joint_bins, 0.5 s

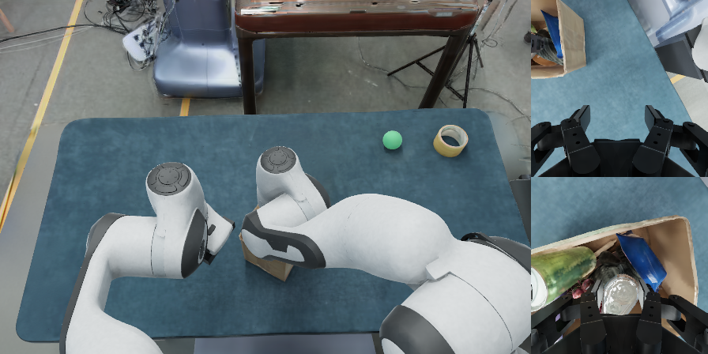R joints 11 1 22 -141 -1 142 123, 401 10 145, 0 0 -100, -72 70 0, 43. L joints 1 -44 -14 -162 -11 118 72, 300 184 257, 0 0 -100, -86 51 0, 65. Camera -25 27 1166, 49 1 -87, 0 -100 -1

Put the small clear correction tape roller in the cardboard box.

128 130 128 127 127 131 129 89 128 128 128 128 128 128 128 196
